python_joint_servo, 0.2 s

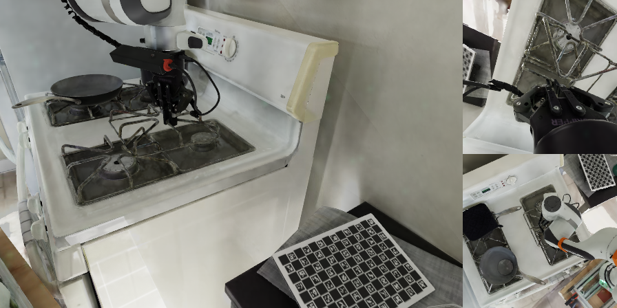R joints 4 2 5 -135 -2 135 2, 487 70 87, -4 -1 -100, -13 99 -1, 16. Camera 70 -466 410, 66 53 -53, 65 -76 4
arm.servo_j([0.063, 0.029, 0.083, -2.362, -0.028, 2.357, 0.030])
arm.gripper.move(0.016)

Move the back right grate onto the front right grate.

arm.servo_j([0.091, -0.131, 0.117, -2.521, -0.075, 2.416, 0.129])
arm.gripper.move(0.000)
